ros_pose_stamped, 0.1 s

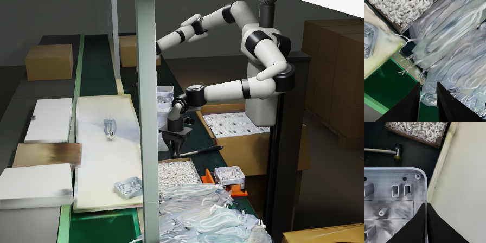R 463 -155 261, -10 33 -94, 95 32 2, 2. L 421 336 242, 0 0 -100, -76 64 0, 19. Camera 679 1745 944, -18 -91 -38, -98 20 0
right_pose: {position: {x: 0.4627, y: -0.1547, z: 0.2611}, orientation: {x: -0.572, y: -0.802, z: -0.107, w: 0.137}}
right_gripper: {position: 0.0017}
left_pose: {position: {x: 0.4210, y: 0.3360, z: 0.2422}, orientation: {x: 0.422, y: -0.907, z: 0.000, w: 0.000}}
left_gripper: {position: 0.0190}

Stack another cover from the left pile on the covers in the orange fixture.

right_pose: {position: {x: 0.4609, y: -0.1563, z: 0.2625}, orientation: {x: -0.576, y: -0.798, z: -0.102, w: 0.141}}
right_gripper: {position: 0.0000}
left_pose: {position: {x: 0.4210, y: 0.3359, z: 0.2423}, orientation: {x: 0.422, y: -0.907, z: 0.000, w: 0.000}}
left_gripper: {position: 0.0195}
